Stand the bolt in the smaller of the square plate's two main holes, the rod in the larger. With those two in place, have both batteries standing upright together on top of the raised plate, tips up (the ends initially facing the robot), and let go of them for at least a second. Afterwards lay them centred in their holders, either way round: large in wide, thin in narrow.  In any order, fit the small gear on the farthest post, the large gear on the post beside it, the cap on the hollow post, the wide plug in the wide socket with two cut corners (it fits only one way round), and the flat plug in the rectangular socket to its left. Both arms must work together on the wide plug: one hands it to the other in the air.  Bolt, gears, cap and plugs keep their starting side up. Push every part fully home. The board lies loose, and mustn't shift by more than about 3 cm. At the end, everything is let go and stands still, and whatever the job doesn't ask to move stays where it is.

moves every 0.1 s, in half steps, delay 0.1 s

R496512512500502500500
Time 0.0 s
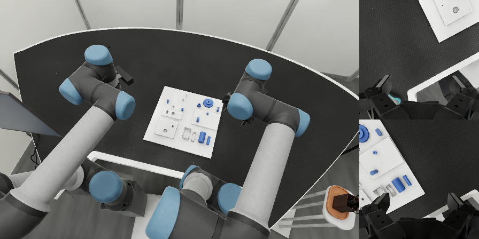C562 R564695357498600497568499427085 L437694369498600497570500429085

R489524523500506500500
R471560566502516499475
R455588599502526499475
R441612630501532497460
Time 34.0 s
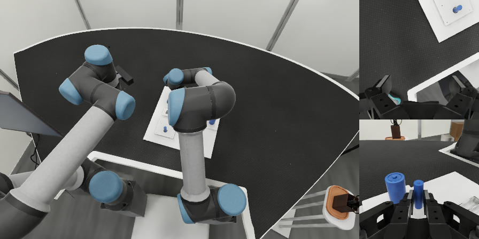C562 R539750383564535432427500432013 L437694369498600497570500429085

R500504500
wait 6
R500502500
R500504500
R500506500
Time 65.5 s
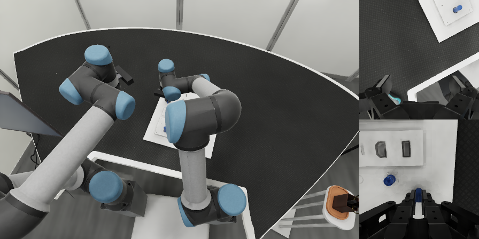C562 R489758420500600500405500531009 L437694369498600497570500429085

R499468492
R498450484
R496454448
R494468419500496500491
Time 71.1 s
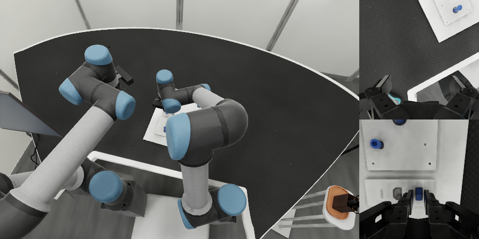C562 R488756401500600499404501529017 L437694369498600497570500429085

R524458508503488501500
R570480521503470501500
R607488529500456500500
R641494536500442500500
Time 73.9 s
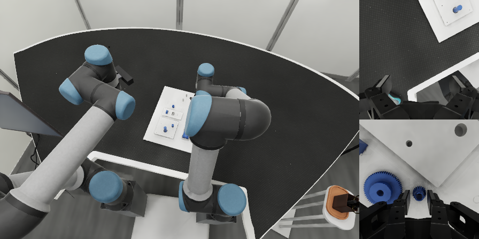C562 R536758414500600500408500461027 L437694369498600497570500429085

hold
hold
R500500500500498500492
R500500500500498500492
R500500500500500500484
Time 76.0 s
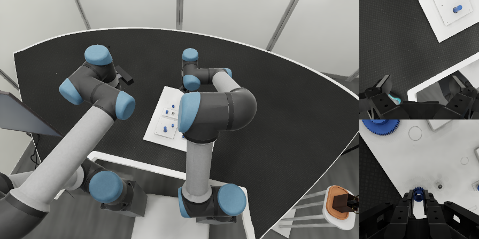C562 R517752431500600499427499431014 L437694369498600497570500429085

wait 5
R500502500
R499504498
R499506498
R499506498
R499508498
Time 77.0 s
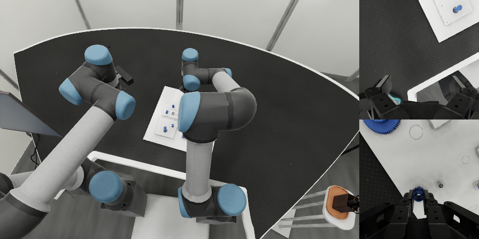C562 R517752431500600500427499431014 L437694369498600497570500429085

R499508498
R499508498
R499508498
R499510498
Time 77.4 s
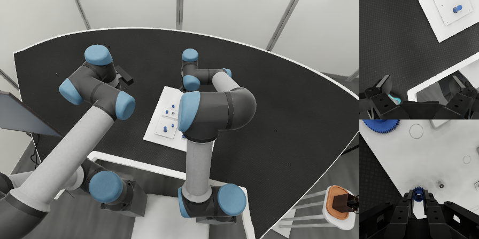C562 R517753431500600500427500431014 L437694369498600497570500429085

R499512498
R499510498
R501506497
R501504497
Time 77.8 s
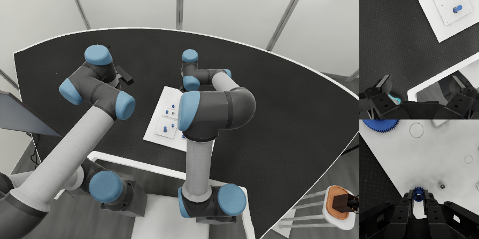C562 R517755431500600499427499431014 L437694369498600497570500429085

R499504498
R499504498
R501504497
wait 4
R499502498
R500504500
R500510500
R500514500
R500516500
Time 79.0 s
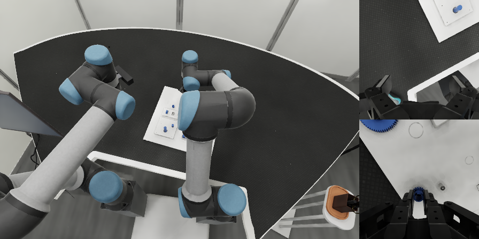C562 R517756431500600499427499431014 L437694369498600497570500429085

R500514500
R500510500
R500504500
hold
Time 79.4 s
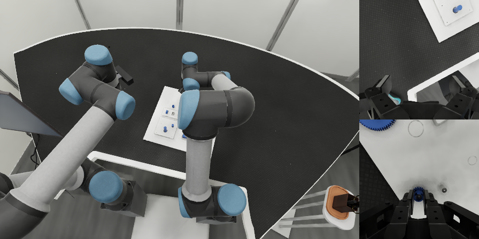C562 R517758431500600499427499431014 L437694369498600497570500429085

hold
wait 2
R500500500500500500514
R500500500500500500509
R500500500500500500509
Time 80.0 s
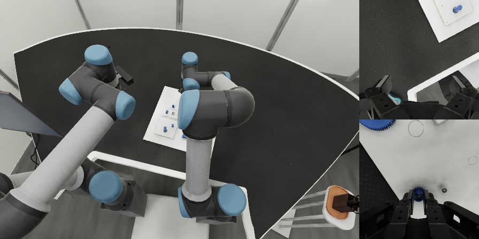C562 R517758431500600499427499431018 L437694369498600497570500429085

hold
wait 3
R500492500
R500484500
R509460497500492500500
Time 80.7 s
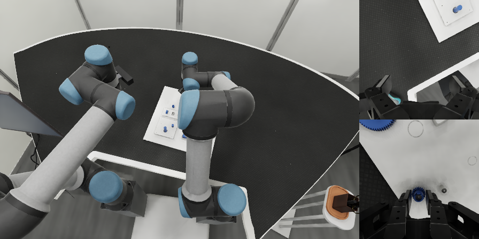C562 R517758431500600499427499431023 L437694369498600497570500429085

R519438495502484499500
R559440481502454499510
R591454469503432501510
R618476457503412501519
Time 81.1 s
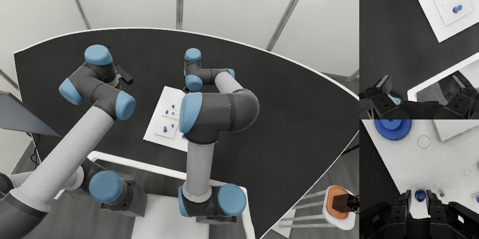C562 R521751429500600499435499424023 L437694369498600497570500429085

R622484455503408501510
R613492459502416499512
R600492464502424499500
R562492477502454499500
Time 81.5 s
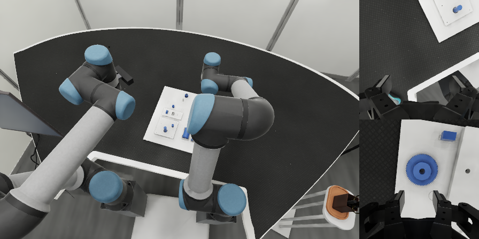C562 R544749420500600499490499400044 L437694369498600497570500429085

R532492488502476499500
R508492499
R504492501
R503492501
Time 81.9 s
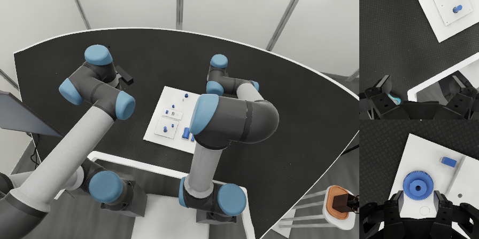C562 R550749418500600499506499400045 L437694369498600497570500429085

R501494502
R501496502
hold
hold
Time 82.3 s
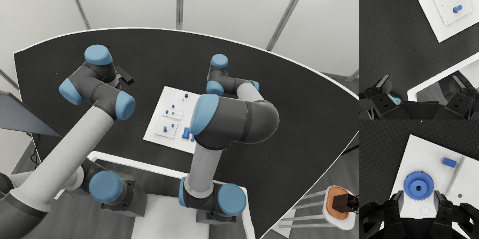C562 R550748418500600499506500400045 L437694369498600497570500429085

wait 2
R500504500
R500510500
R500528500
R500546500
R500556500
R499554498
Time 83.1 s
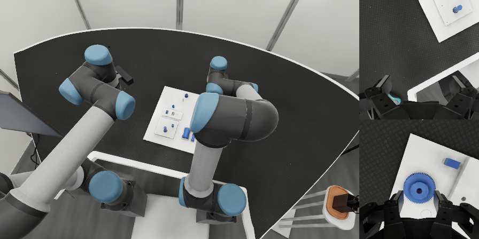C562 R550753418500600500506500400045 L437694369498600497570500429085

R499536498498500501493
R499522496498500501493
R499510498498500501493
R499508498
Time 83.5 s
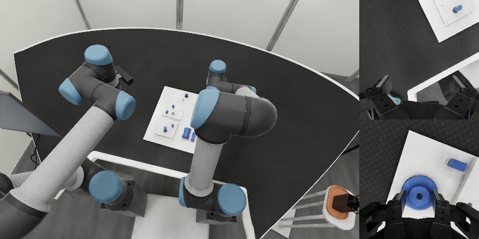C562 R550758418500600500506500400038 L437694369498600497570500429085

R499508498
R500506500
R500504500
hold
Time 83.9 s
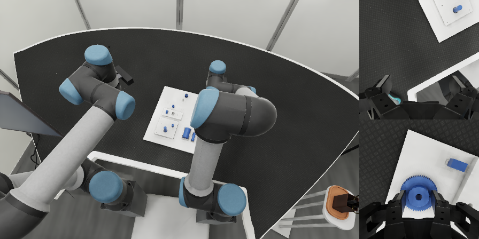C562 R550758418500600500506500400038 L437694369498600497570500429085

hold
hold
R500500500500500500489
R500500500500500500489
R500498500500500500463
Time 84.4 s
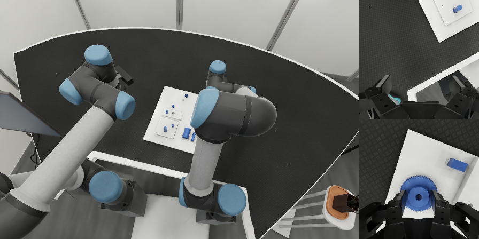C562 R550758418500600499506499400034 L437694369498600497570500429085

R500494500500500500469
R487482500500496500469
R475472503502490499469
R429436509502472499490
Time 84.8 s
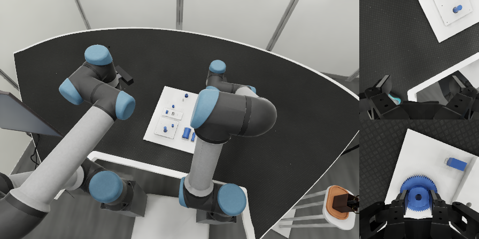C562 R549757418500600499507499400031 L437694369498600497570500429085

R390410515502456499490
R354412519502444499490
R350436521502440499490
R368492518503448501490
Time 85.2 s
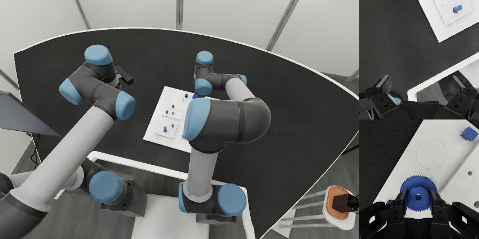C562 R533746420500600499529499404031 L437694369498600497570500429085

R390532515500456500490
R438554506500476500490
R469544503500488500490
R496522501
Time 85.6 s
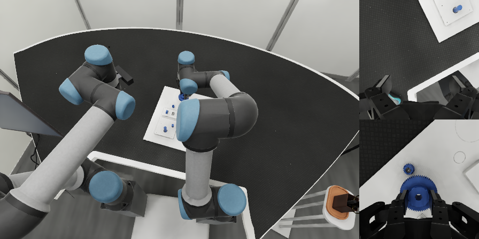C562 R512749422500600499555499416030 L437694369498600497570500429085

R496510501
hold
hold
R497504499500494500490
R497506499500490500490
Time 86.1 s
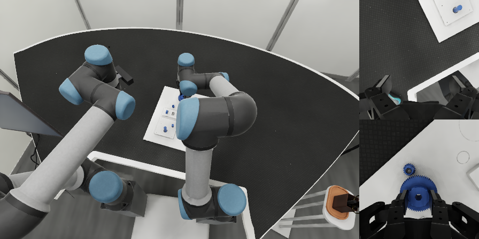C562 R512752422500600500555500417030 L437694369498600497570500429085

R499508498500490500490
R499506498
R499508496
R499508498
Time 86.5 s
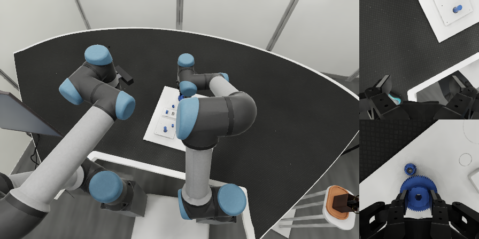C562 R512752423500600500559500419030 L437694369498600497570500429085

R499508498
R499506498
R499508498
R499512496
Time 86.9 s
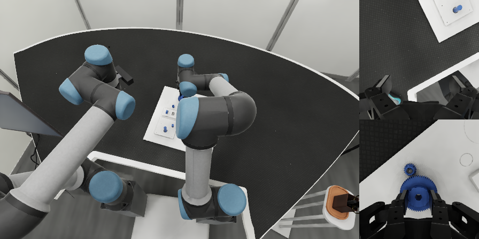C562 R512753423500600500559500419030 L437694369498600497570500429085

R499512496
R499510496
R499508498
R499508498
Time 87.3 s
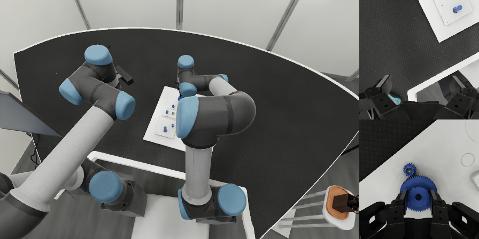C562 R512755422499600500559500419030 L437694369498600497570500429085

R499508498
R499508496
R499506496
R499504496
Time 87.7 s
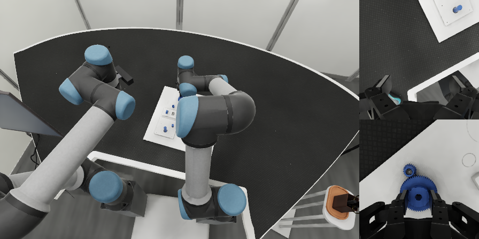C562 R512756423499600500559500419030 L437694369498600497570500429085

R499504498
R499504498
hold
hold
hold
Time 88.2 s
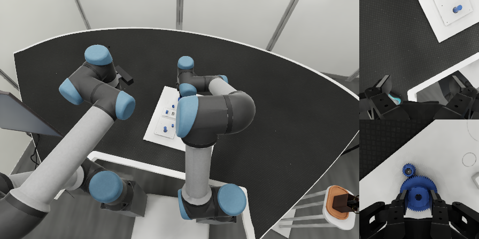C562 R512756422500600500559500419030 L437694369498600497570500429085

R499502498
R499504498
R500508500
R500512500
R499510498
R499506498
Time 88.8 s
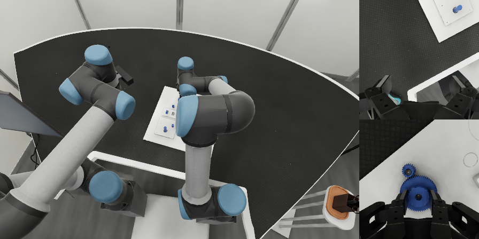C562 R512757422500600500559500419030 L437694369498600497570500429085

hold
hold
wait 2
R500500500500500500514
R500500500500500500509
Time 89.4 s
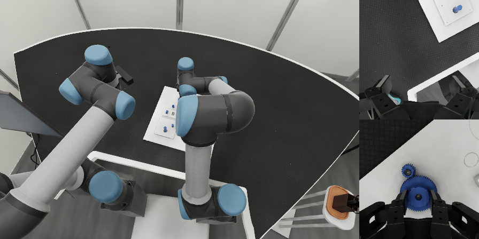C562 R512758422500600500559500419030 L437694369498600497570500429085

R500500500500500500509
hold
hold
hold
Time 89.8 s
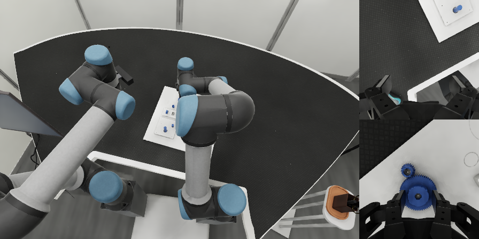C562 R512758422500600500559500419040 L437694369498600497570500429085

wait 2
R500494500
R500486500
R500464500
R499444503
R511446502497496503500
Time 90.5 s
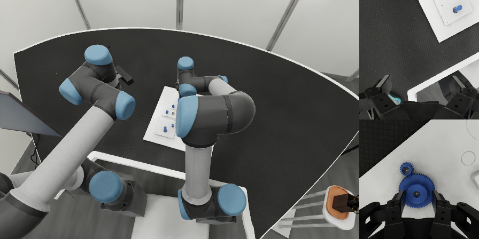C562 R512756421500600499559499419040 L437694369498600497570500429085

R523458500492492507500
R571476489472476521500
R608482480457464533500
R641486472441454543492
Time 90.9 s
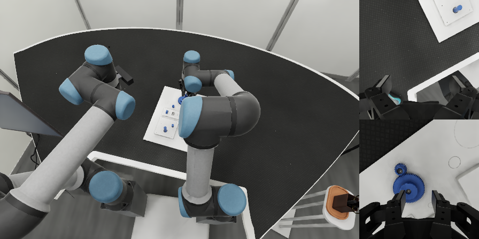C562 R516750420495600491564496423040 L437694369498600497570500429085

R647490470439452544492
R651490470437450544489
R653492470438450546500
R637492473445458541500
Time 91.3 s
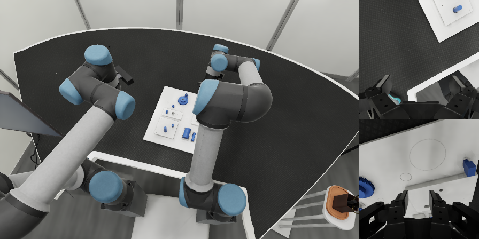C562 R545749413478580445588492452030 L437694369498600497570500429085

R621496475451462535500
R574498486471478519500
R541498496486488509500
R511498502
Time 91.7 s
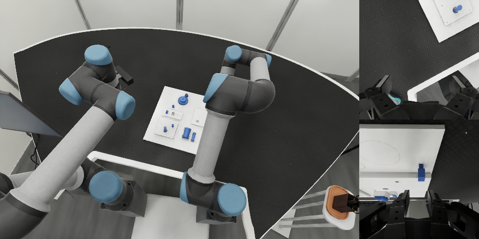C562 R563748408478557421596500473028 L437694369498600497570500429085

R508498504
R503500503
R503500503
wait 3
R503504501
R503510501
R503528501
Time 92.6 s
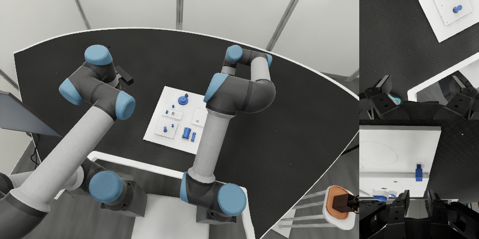C562 R564748409478557421596500473028 L437694369498600497570500429085

R500544500
R500552500
R499548498
R499532498498500501491
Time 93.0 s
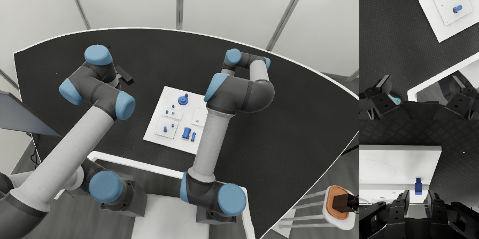C562 R564755409478558421596500473028 L437694369498600497570500429085

R499518496498500501491
R499506496500500500491
hold
hold
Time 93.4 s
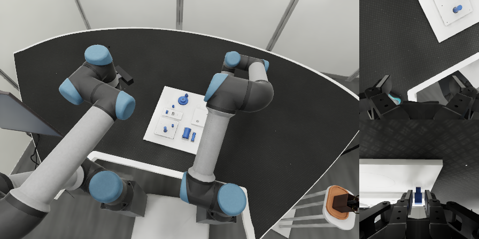C562 R564759409478557421596500473019 L437694369498600497570500429085

hold
R499496498
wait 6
R500500500500500500490 L510500509500504500500
R500500500500500500490 L520500518500506500500
R500500500500500500482 L553506551502520499485
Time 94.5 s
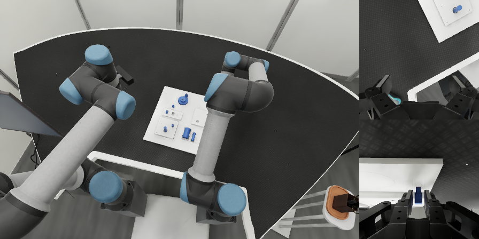C562 R564759409478558421596500473018 L438694369498600497570500429085

R500500500500500500489 L579512577501530497485
R500488500500500500489 L605546602501540497468
R500476500500500500489 L611576604501540497481
R485440501500506500490 L616602607502540499464
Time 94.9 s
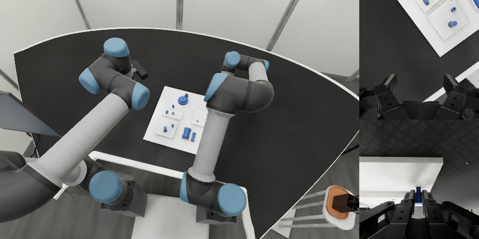C562 R564758409478557421596500473011 L452699383499600498555499417062

R474414503500510500490 L614606607501540497479
R426412506500532500490 L608610603501540497480
R386428510500548500490 L604610598501538497494
R350462510500564500490 L573604567502528499500
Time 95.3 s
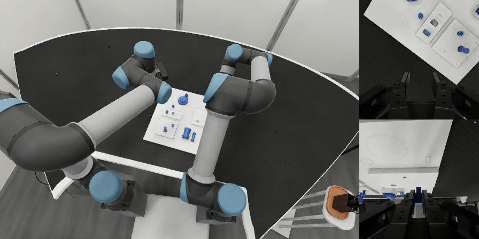C562 R556744409469557424593500462011 L472719402500600499533499406032

R344482510502566499490 L547596542500516500500
R341500509502568499490 L516562513500506500500
R340498510500568500490 L509534507
R340498510500568500490 L502510499
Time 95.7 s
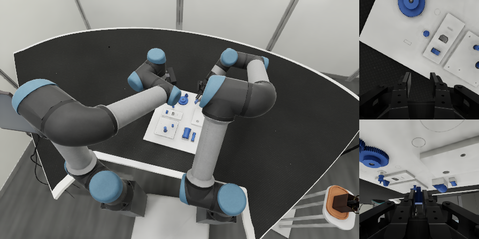C562 R532741410444558440573500431011 L480733410500600499524500403030

R340498510500568500490 L502506499
R358498507500560500490
R373498508500554500490
R421498505500534500490
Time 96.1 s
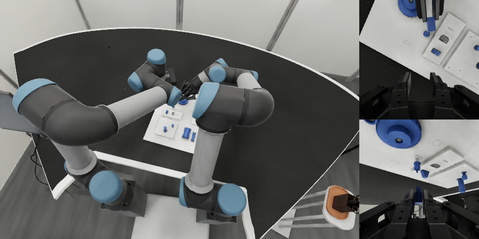C562 R504741412424558469538500408011 L480734410500600500524500403030

R456500503500518500490
R490500502
R494500500
hold
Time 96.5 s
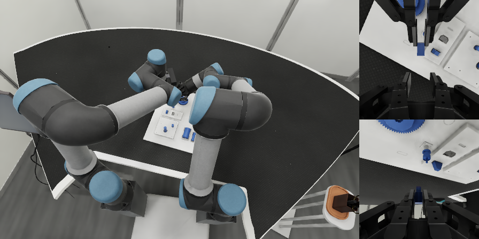C562 R494741413421558481523500403011 L480734409500600499523500403030

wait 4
L503502501
L507506502
L518514504
L527522505
L532526507
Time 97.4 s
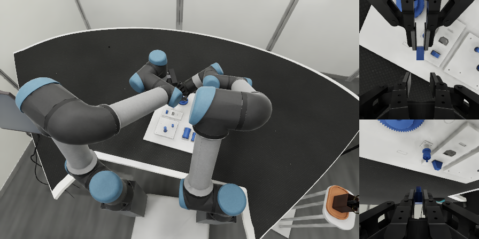C562 R494741413421558481523500403011 L482736410500600499523499403030

L533526509
L524516508502500499490
L517508506502500499490
L508498504502500499491
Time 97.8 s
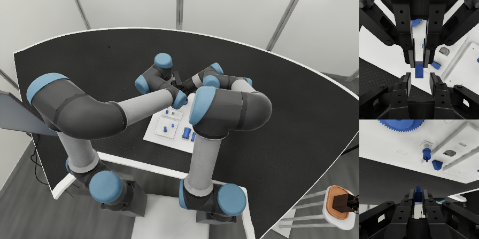C562 R494741413421558481523500403011 L486741410499600499523499403029

L503498503
L501496502
L501496502
L501496502
L501496502
L501496502
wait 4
L501500502500500500489
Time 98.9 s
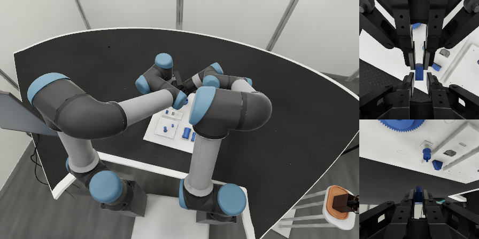C562 R494741413421558481523500403011 L487741411500600500523500403020

L500500500500500500489
L500500500500500500481
L499502498500500500489
L501502497500500500489
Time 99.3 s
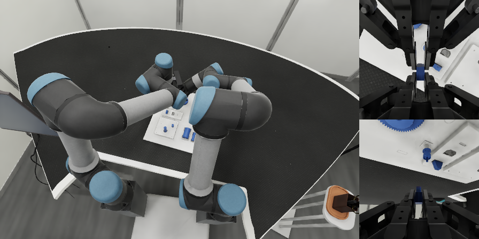C562 R494741413421558481523500403011 L487740411500600500523500403011

L501502497500500500489
R500500500500500500515
R500500500500500500515
R507496502500500500515
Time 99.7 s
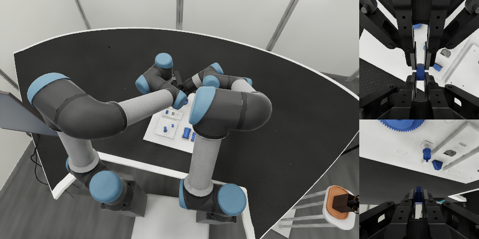C562 R494741413421558481523500403015 L487740411500600501523501403011

R514490503500500500507
R542470510
R565452515
R586438520 L501500497500492500490
